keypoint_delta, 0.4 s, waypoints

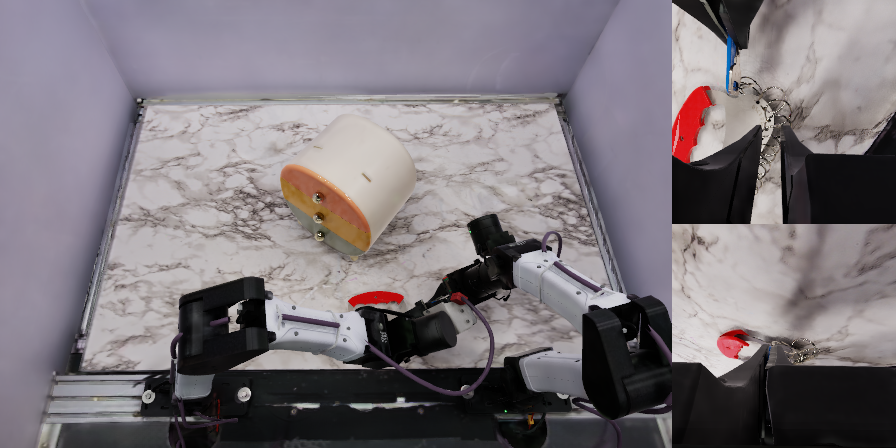R 206 928 344, -33 94 8, 39 21 -90, 3. L 152 923 285, 49 73 48, 47 24 -85, 17. Camera 965, 0 87 49, 100 0 0

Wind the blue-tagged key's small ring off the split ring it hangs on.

R513501493503502490499499498 L505499507500502501493500507
